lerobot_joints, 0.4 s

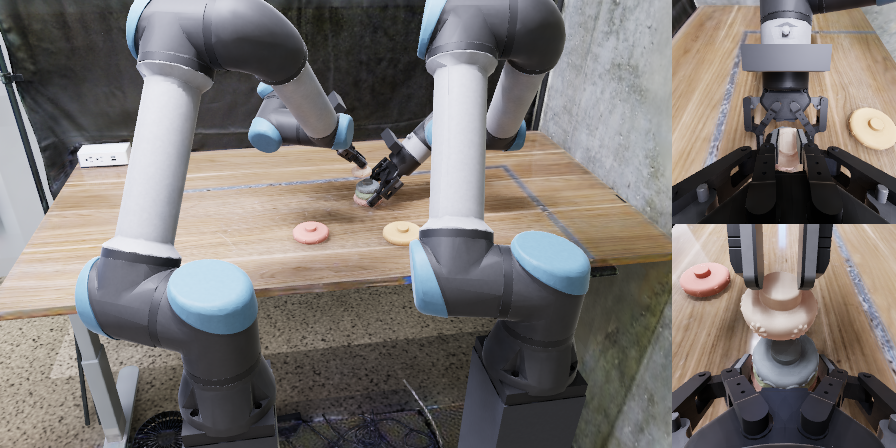R joints -194 -52 101 -125 -47 -110, 629 -100 19, 0 71 -71, 100 0 0, 73. L joints -205 -54 97 -155 -130 56, 627 -73 124, 0 -71 -71, -100 0 1, 19. Camera -651 167 713, 85 -12 -51, -15 -99 -1
{"right_j1.pos": -194.4, "right_j2.pos": -52.1, "right_j3.pos": 101.0, "right_j4.pos": -124.9, "right_j5.pos": -47.0, "right_j6.pos": -110.1, "right_grip.pos": 86, "left_j1.pos": -205.3, "left_j2.pos": -54.2, "left_j3.pos": 96.5, "left_j4.pos": -155.3, "left_j5.pos": -129.9, "left_j6.pos": 56.1, "left_grip.pos": 23}

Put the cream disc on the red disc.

{"right_j1.pos": -194.4, "right_j2.pos": -52.1, "right_j3.pos": 101.0, "right_j4.pos": -125.0, "right_j5.pos": -46.9, "right_j6.pos": -110.1, "right_grip.pos": 85, "left_j1.pos": -205.2, "left_j2.pos": -54.9, "left_j3.pos": 96.8, "left_j4.pos": -154.9, "left_j5.pos": -129.9, "left_j6.pos": 56.3, "left_grip.pos": 0}
